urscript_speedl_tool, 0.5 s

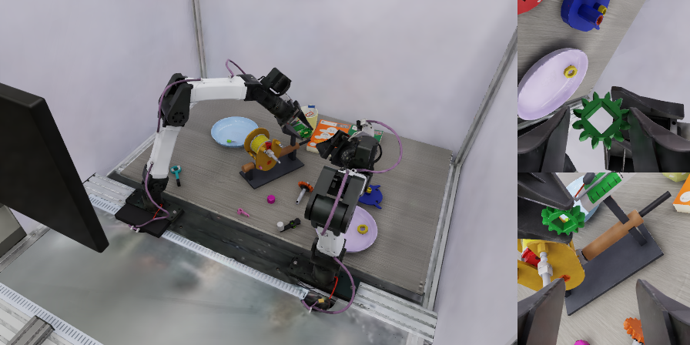R 218 795 957, -33 10 94, 80 56 22, 53. L 155 789 1035, 74 67 -2, 66 -73 20, 40. Camera 1006, 0 69 73, 100 0 0

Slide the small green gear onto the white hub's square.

speedl(in_tool([0.000, 0.001, 0.000, 0.00, 0.01, -0.01]), a=5) # right
rq_move(100) # right
speedl(in_tool([-0.033, -0.002, 0.043, -0.03, -0.05, 0.12]), a=5) # left
rq_move(254) # left
